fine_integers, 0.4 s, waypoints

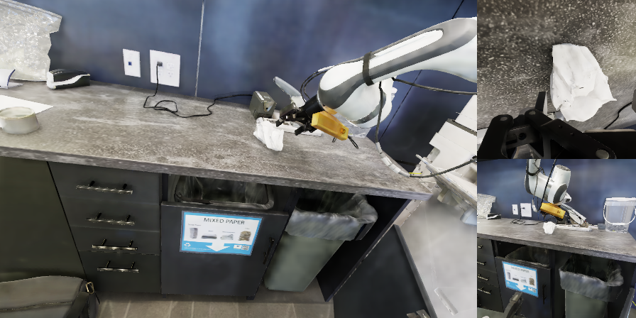R 781 -13 93, 50 32 -81, -8 94 32, 88. Camera 121 341 391, 81 -25 -53, -18 -97 18
78133,-1319,9293,126,25732,4583,8768

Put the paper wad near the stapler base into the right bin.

81836,1132,3071,458,25695,4449,8820
